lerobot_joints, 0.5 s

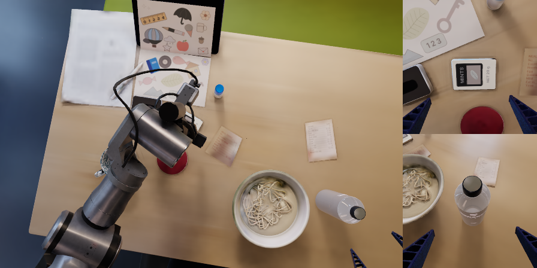R joints 26 -41 -45 -120 -89 78 -137, 270 -409 203, 60 38 -70, 53 -85 0, 103. L joints -50 9 -13 -73 18 96 82, 475 93 84, 22 -7 -97, -33 -95 0, 103. Camera 407 16 904, 6 2 -100, 18 -98 -1
{"right_j1.pos": 25.9, "right_j2.pos": -40.9, "right_j3.pos": -44.8, "right_j4.pos": -119.6, "right_j5.pos": -89.0, "right_j6.pos": 78.0, "right_j7.pos": -136.5, "right_grip.pos": 100, "left_j1.pos": -49.9, "left_j2.pos": 9.3, "left_j3.pos": -12.9, "left_j4.pos": -72.7, "left_j5.pos": 17.5, "left_j6.pos": 95.6, "left_j7.pos": 82.1, "left_grip.pos": 100}

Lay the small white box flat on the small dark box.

{"right_j1.pos": 26.0, "right_j2.pos": -40.9, "right_j3.pos": -44.8, "right_j4.pos": -119.7, "right_j5.pos": -89.0, "right_j6.pos": 78.1, "right_j7.pos": -136.7, "right_grip.pos": 100, "left_j1.pos": -55.2, "left_j2.pos": 9.3, "left_j3.pos": -15.4, "left_j4.pos": -62.7, "left_j5.pos": 20.8, "left_j6.pos": 93.2, "left_j7.pos": 81.6, "left_grip.pos": 100}
